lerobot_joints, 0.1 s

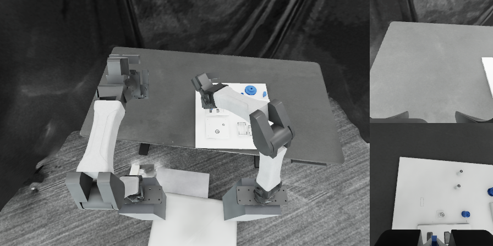R joints 34 112 81 -32 28 24, 392 -63 59, 60 -16 -79, -2 -98 18, 6. L joints 0 73 72 -41 0 1, 342 248 229, 75 -1 -66, -2 -100 -1, 74. Camera -131 50 871, 47 1 -88, 1 -100 -1
{"right_j1.pos": 33.8, "right_j2.pos": 111.8, "right_j3.pos": 80.7, "right_j4.pos": -31.6, "right_j5.pos": 27.7, "right_j6.pos": 24.5, "right_grip.pos": 8, "left_j1.pos": -0.3, "left_j2.pos": 73.0, "left_j3.pos": 72.3, "left_j4.pos": -40.7, "left_j5.pos": 0.5, "left_j6.pos": 1.0, "left_grip.pos": 100}

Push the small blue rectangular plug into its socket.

{"right_j1.pos": 33.9, "right_j2.pos": 111.9, "right_j3.pos": 79.2, "right_j4.pos": -30.2, "right_j5.pos": 27.1, "right_j6.pos": 24.3, "right_grip.pos": 0, "left_j1.pos": -0.3, "left_j2.pos": 73.0, "left_j3.pos": 72.3, "left_j4.pos": -40.7, "left_j5.pos": 0.5, "left_j6.pos": 1.0, "left_grip.pos": 100}
